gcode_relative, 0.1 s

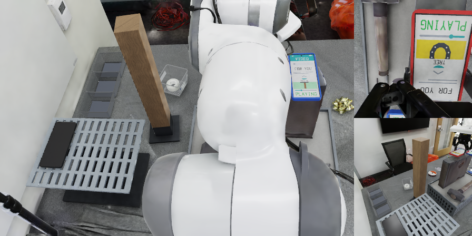R 603 -18 382, -1 1 -100, 100 3 -1, 72. Camera -10 4 1066, 55 21 -81, 13 -98 -16

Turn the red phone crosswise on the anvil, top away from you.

G91 G1 X0.1 Y-1.7 Z0.0 A0.0 B0.0 C4.6 S55.7
